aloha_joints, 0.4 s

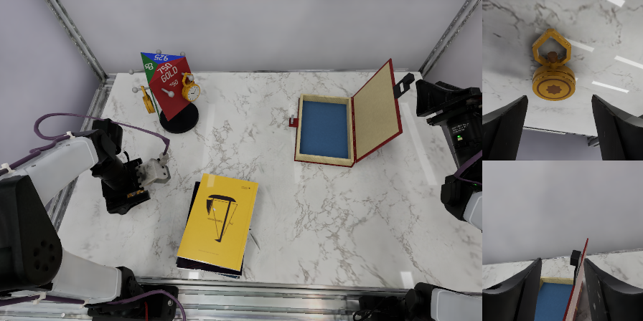R joints -14 79 32 63 -20 23, 417 -328 283, 96 13 27, 21 -93 -29, 47. L joints 10 92 53 -52 -1 77, 240 386 38, -1 0 -100, -92 -40 1, 72. Camera -3 24 704, 48 7 -87, 5 -100 -5
[0.181, 1.611, 0.933, -0.902, -0.010, 1.351, 0.82, -0.239, 1.383, 0.564, 1.104, -0.345, 0.404, 0.53]

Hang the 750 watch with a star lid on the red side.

[0.181, 1.642, 0.900, -0.810, -0.014, 1.360, 0.82, -0.239, 1.383, 0.564, 1.104, -0.345, 0.404, 0.52]
